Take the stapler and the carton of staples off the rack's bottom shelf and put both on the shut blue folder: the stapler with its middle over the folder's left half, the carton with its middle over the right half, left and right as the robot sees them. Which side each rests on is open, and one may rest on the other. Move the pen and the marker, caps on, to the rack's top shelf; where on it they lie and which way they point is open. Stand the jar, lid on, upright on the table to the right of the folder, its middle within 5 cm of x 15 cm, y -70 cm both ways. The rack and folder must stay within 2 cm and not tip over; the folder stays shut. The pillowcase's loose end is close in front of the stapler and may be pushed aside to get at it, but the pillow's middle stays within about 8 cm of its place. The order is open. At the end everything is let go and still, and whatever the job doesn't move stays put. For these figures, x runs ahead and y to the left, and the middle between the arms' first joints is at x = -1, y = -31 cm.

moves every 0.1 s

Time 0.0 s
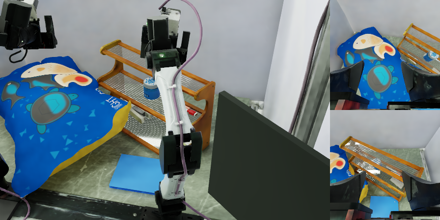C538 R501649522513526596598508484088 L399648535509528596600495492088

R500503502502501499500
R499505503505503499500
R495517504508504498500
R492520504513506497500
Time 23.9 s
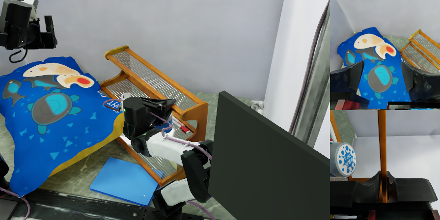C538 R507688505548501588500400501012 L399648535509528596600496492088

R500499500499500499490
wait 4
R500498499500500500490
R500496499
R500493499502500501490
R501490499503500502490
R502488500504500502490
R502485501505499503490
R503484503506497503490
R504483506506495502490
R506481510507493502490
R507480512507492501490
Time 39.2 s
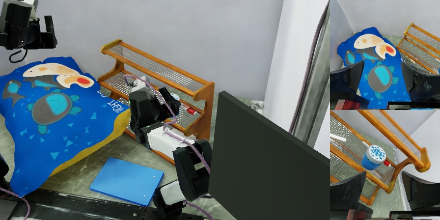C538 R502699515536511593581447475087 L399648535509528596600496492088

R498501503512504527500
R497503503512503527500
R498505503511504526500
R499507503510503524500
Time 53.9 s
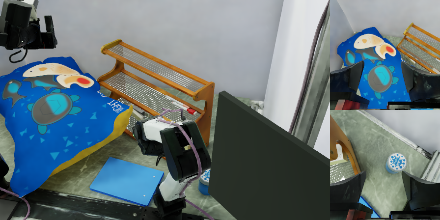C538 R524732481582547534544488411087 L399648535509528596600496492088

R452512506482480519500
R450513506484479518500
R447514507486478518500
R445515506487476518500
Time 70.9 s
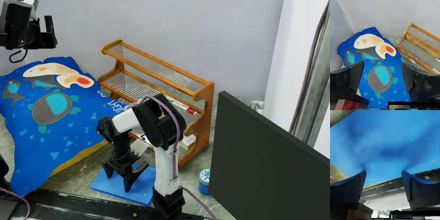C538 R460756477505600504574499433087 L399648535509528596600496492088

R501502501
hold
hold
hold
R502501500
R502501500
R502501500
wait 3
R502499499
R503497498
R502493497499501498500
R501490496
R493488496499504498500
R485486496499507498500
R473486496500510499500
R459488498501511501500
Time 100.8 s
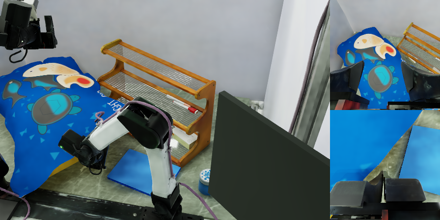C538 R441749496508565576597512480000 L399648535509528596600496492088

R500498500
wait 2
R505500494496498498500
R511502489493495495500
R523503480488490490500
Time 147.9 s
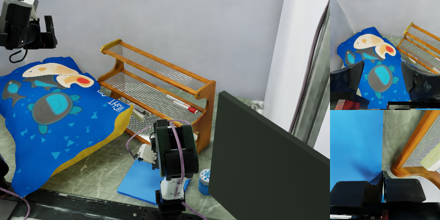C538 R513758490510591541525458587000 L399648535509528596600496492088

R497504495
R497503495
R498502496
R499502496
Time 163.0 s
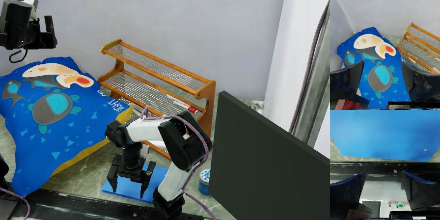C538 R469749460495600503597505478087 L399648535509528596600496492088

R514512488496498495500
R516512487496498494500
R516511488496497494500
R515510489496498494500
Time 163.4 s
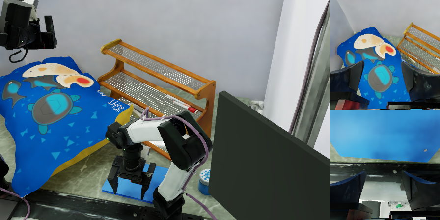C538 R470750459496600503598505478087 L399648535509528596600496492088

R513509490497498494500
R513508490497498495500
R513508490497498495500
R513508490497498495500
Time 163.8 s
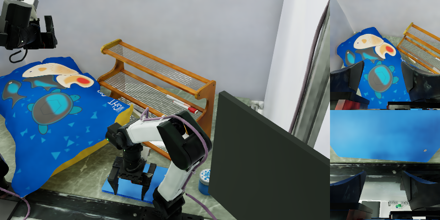C538 R470751458497600502598503478087 L399648535509528596600496492088

R512506491497498495500
R509504494498498496500
R506501497499498497500
R504501498
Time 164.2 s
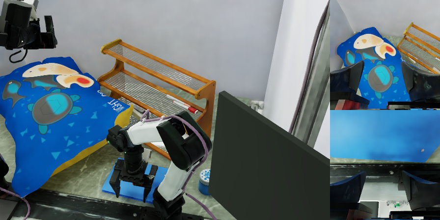C538 R472752457499600501598501480087 L399648535509528596600496492088

R503501498
R502500498
hold
hold
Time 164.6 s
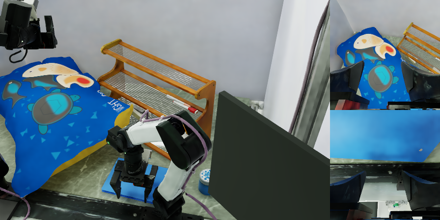C538 R473753457501600500598499481087 L399648535509528596600496492088

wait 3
R499501501
R499502502
R499505502
R499508503501501501500
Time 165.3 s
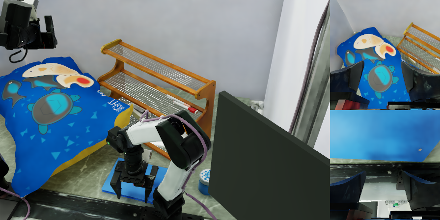C538 R473753456502600499598498481087 L399648535509528596600496492088

R499508503
R497508505
R495508507502501503500
R495508507502501502500
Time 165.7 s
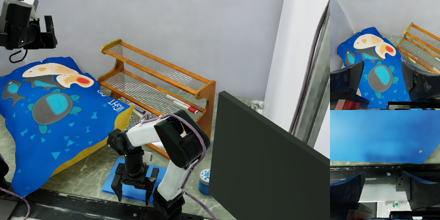C538 R474755456502600498598498481087 L399648535509528596600496492088

R496508507502501502500
R496507508502500502500
R497507509502501503500
R497506509502500502500
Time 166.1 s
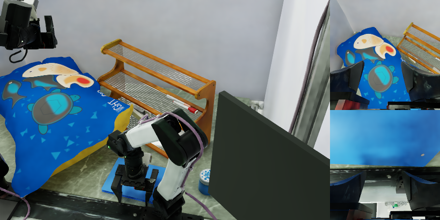C538 R474757456502600498598498481087 L399648535509528596600496492088

R498505510502501502500
R497503509502501502500
R498502510502501502500
R499501510502501502500
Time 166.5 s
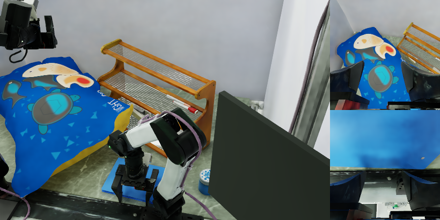C538 R474758457502600499598498481087 L399648535509528596600496492088

R501501512
R501501513502501502500
R501500514502501502500
R500500515502500502500
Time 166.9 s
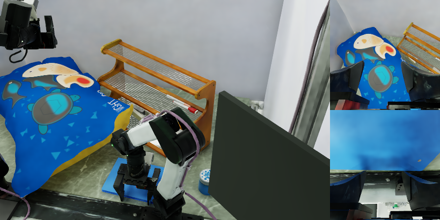C538 R475758459502600498598497481087 L399648535509528596600496492088

R500499515502500503500
R500499517503500503500
R499498518503500503500
R498498519503500503500
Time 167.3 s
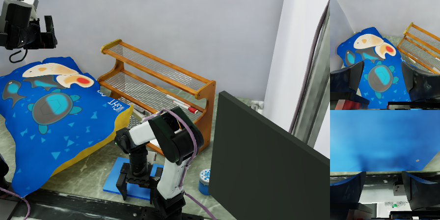C538 R477759460503600497598496481087 L399648535509528596600496492088

R497497520504500503500
R496496521504500504500
R495495522505500504500
R495495523505500504500
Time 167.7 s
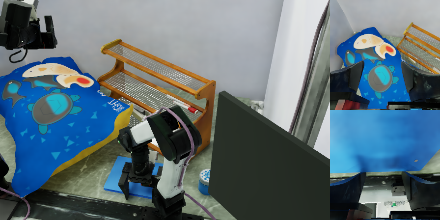C538 R479759461503600496598496481087 L399648535509528596600496492088

R494496521505500504500
R493496520505500504500
R493496518505501504500
R492495518505501504500
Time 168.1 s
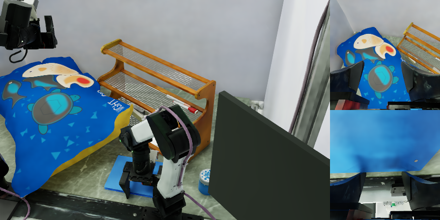C538 R480759462503600495598496482087 L399648535509528596600496492088

R492495518505501504500
R491495517505501504500
R492496515505501504500
R494498510503501503500
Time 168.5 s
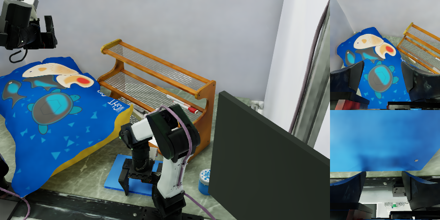C538 R478758465502600497598498481087 L399648535509528596600496492088

R496499507503501502500
R496499507503500502500
R496499506503500501500
R497499506
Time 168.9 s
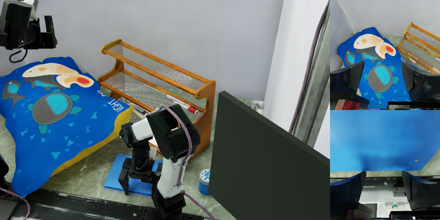C538 R478758465501600498598499480087 L399648535509528596600496492088

R497500505
R499500504
R499501503
R499501503
R499500503
R500500503
R500500503
R500500503
R500500501
R500499499
R501495495500501499500
R502492492
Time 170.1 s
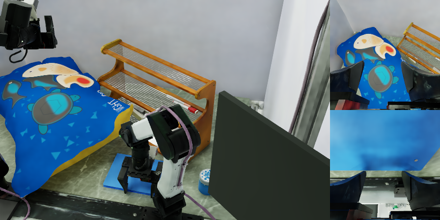C538 R477758466499600500598501480087 L399648535509528596600496492088

R503487488498501498500
R505481485496501497500
R507475481493501496500
R510472476490501495500
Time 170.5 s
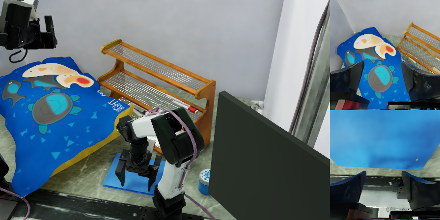C538 R475752471497600508598505480087 L399648535509528596600496492088

R511474474489503495491
R510476475490505496491
R503484481494509498481
R497489488498513499487
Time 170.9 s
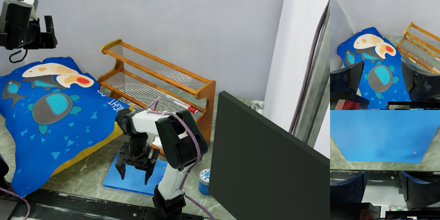C538 R474746472496599511597507476072 L399648535509528596600496492088

R491495495502516501480
R486498503505519503488
R483499507507520505480
R483500507507520505487
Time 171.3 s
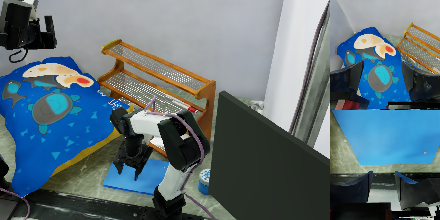C538 R467744476493597522592515464049 L399648535509528596600496492088

R485502506506520505480
R487503504505520504487
R489505504505520504480
R490507503505520503487
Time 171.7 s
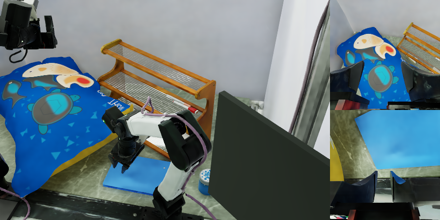C538 R460742483489593536583528452026 L399648535509528596600496492088

R491509503505520503480
R492512503505520502488
R494515503504520501483
R495517503504520501490
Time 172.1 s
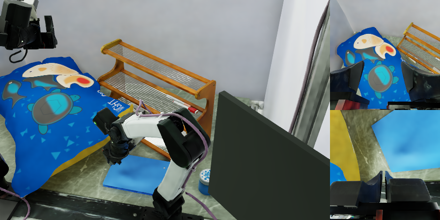C538 R452740488488587549572541444002 L399648535509528596600496492088

R497520502502517500500
R498521502501513499500
R500525500498508496500
R501527499496504495500
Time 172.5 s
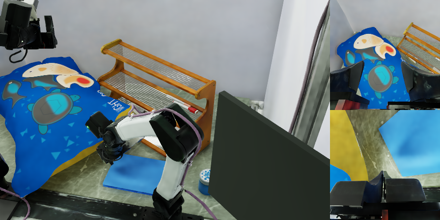C538 R448742492490583555563548439000 L399648535509528596600496492088

R502527499495502494500
R502524499495500494500
R503520497495500495500
R503517497495500495500
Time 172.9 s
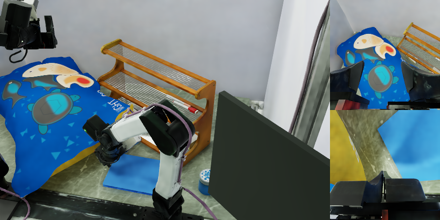C538 R445747494492583555564547439000 L399648535509528596600496492088

R503514497495500495500
R504514497495500495500
R505514496494500495500
R507516492493499494500
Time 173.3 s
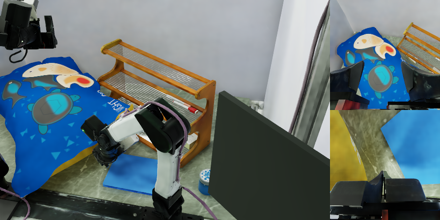C538 R443748496491583555563547439000 L399648535509528596600496492088

R509517490492499493500
R511516489492499493500
R511513488492499493500
R511511488493499494500
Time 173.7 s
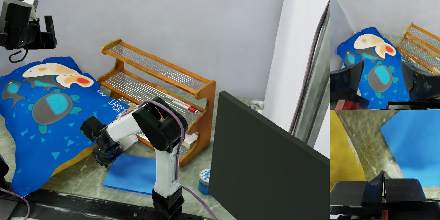C538 R442749496492584554564546438000 L399648535509528596600496492088

R511511488493499494500
R513512487493499493500
R513512487493499493500
R513512487493499494500
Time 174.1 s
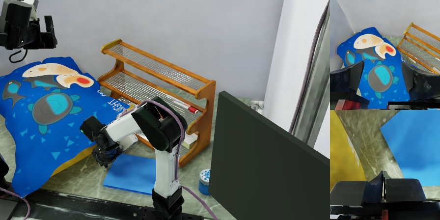C538 R443750496493584554564545438000 L399648535509528596600496492088

R511510488493499494500
R509508490494499496500
R506506492496499497500
R503502496
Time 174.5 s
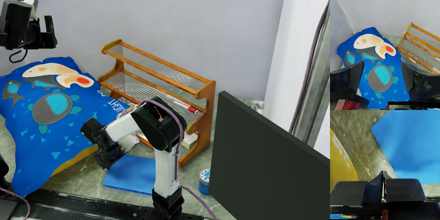C538 R445752493496587549567539437000 L399648535509528596600496492088

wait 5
R499500502
R498501502
R496504503501500502500
R494507503502500503500
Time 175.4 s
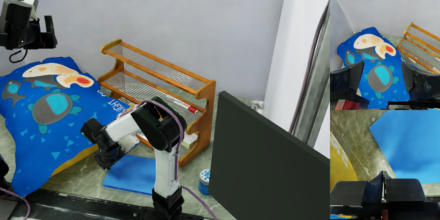C538 R445752493496587549567539437000 L399648535509528596600496492088

R494511503501500503500
R495514501
R498516498
R501515497
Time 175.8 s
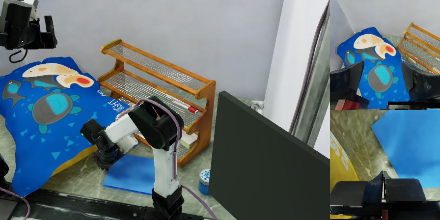C538 R443754494494587550566541437000 L399648535509528596600496492088

R502512496
R503510496
R504508496499500499500
R506507495
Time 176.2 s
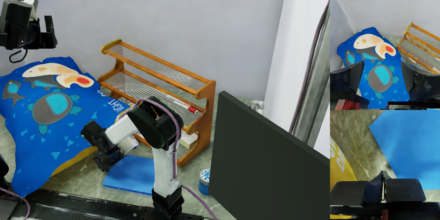C538 R444755494494586550566541437000 L399648535509528596600496492088

R508507495
R510507494499499499500
R512506494
R511504495
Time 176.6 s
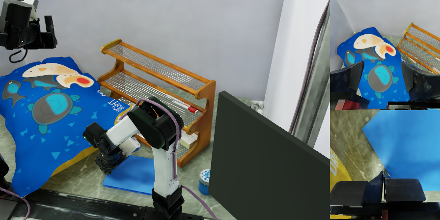C538 R446758493496587548567538437000 L399648535509528596600496492088

R509500496
R508499497501498501500
R509500496
R509501496
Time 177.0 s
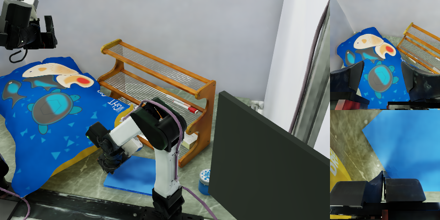C538 R448757493494587549567539437000 L399648535509528596600496492088

R509502496
R508502496
R508503496500501499500
R509503496
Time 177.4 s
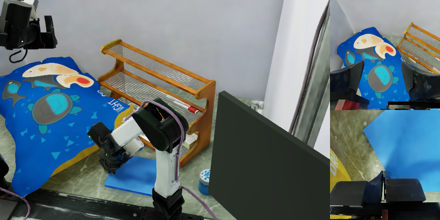C538 R449757493494587549567540438000 L399648535509528596600496492088

R508503496
R508503496
R507503496
R507503496
R507503496
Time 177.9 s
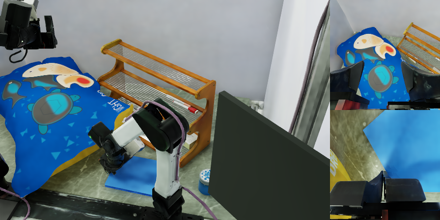C538 R449757492494587549567540438000 L399648535509528596600496492088

R506503497
R504502499
R502501500
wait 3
R501499500500501499500
R500499500
R500496499499502498500
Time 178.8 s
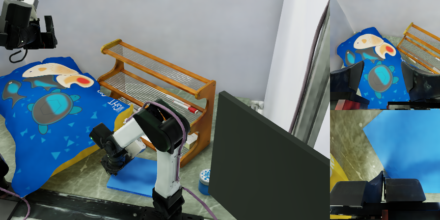C538 R451758491495587548567539437000 L399648535509528596600496492088

R500492497499502498500
R499485495499502498500
R497476496499502499500
R496468496501501499500
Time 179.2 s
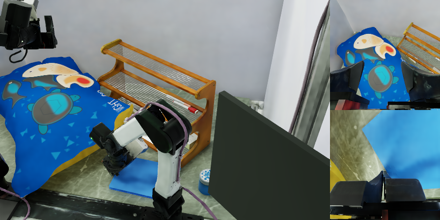C538 R453756490500589546567535434000 L399648535509528596600496492088

R496465496
R507465494504495496500
R517466492505491492500
R528468492506487487500
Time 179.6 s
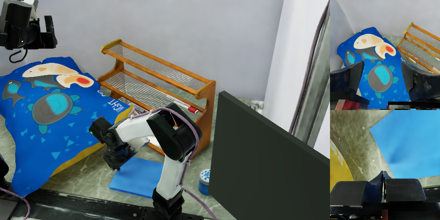C538 R456746488500587549569535437000 L399648535509528596600496492088

R534470492507484484500
R531478494505486485500
R531481498505485483500
R532484502504484480500
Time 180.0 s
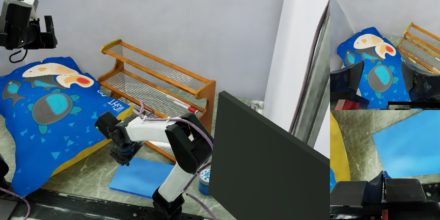C538 R464738486503583555580531449000 L399648535509528596600496492088

R530483508505482477500
R526480513506480476500
R522477518506479476500
R519473522507479477500
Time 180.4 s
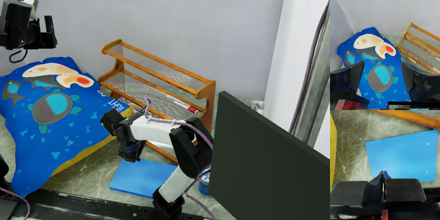C538 R473736488512580558592513464000 L399648535509528596600496492088

R518469523506480477500
R519469522506480476500
R520468522505481475500
R521468521504482474500
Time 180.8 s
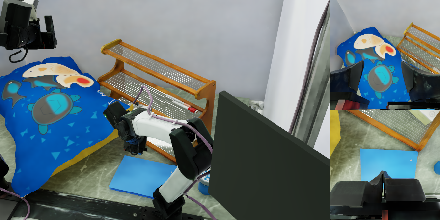C538 R480730492518575563598493480000 L399648535509528596600496492088

R522467521504483474500
R521466521504483474500
R522467520503484473500
R523466520502484473500
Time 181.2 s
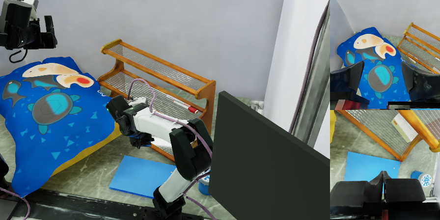C538 R487725496526570567595469495000 L399648535509528596600496492088

R523464519501485473500
R524463518500486473500
R523463518500487473500
R522462518500487473500
